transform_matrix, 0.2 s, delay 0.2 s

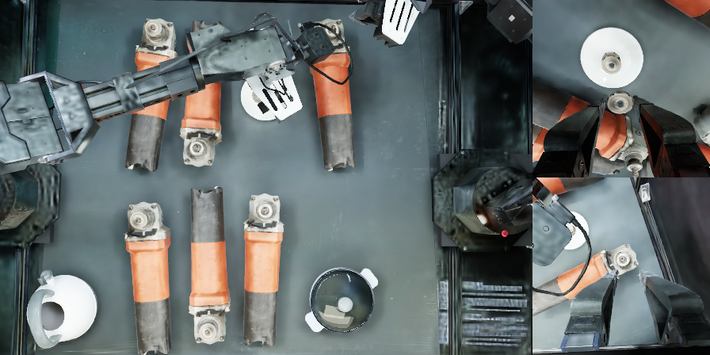R 307 -174 196, 15 50 -85, 96 -29 0, 24. L 188 -19 96, -1 1 -100, -85 -53 0, 30. Camera 1 -8 852, 5 -3 -100, 1 -100 3
right matrix: 0.249 0.956 0.152 0.307 0.815 -0.292 0.500 -0.174 0.523 -0.001 -0.852 0.196; gripper: 0.024
left matrix: 0.533 -0.846 -0.005 0.188 -0.846 -0.533 0.005 -0.019 -0.007 0.002 -1.000 0.096; gripper: 0.030

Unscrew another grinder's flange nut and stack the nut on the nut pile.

right matrix: 0.263 0.956 0.128 0.308 0.828 -0.292 0.478 -0.177 0.495 -0.020 -0.869 0.183
left matrix: 0.376 -0.926 -0.002 0.205 -0.926 -0.376 -0.001 -0.032 0.001 0.002 -1.000 0.048; gripper: 0.000
